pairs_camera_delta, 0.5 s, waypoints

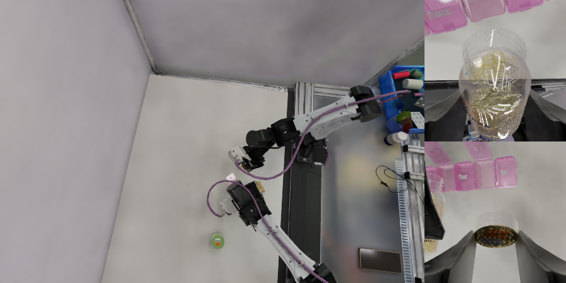R 136 101 950, -52 65 55, -48 -76 44, 39. L 178 196 957, 14 -9 99, -46 -89 -2, 51. Camera 1044, 0 -27 -96

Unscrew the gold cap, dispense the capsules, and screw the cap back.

R: position x=+3 y=+2 z=+6 rotation rx=-0.2 ry=+1.3 rz=-0.9 grip=-39 | L: position x=+0 y=-3 z=+1 rotation rx=+0.5 ry=+2.7 rz=+0.3 grip=-40
